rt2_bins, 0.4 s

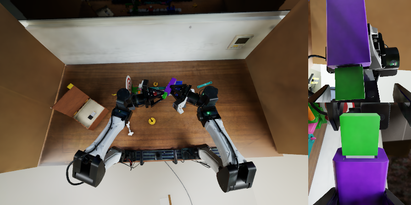R 328 -76 325, 51 86 -8, 15 0 99, 38. L 286 -17 341, 16 -99 1, 9 2 100, 54. Camera 40 22 909, 35 0 -94, -3 -100 -1

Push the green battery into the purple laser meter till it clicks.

0 128 128 128 128 128 128 185 128 128 128 129 128 129 103
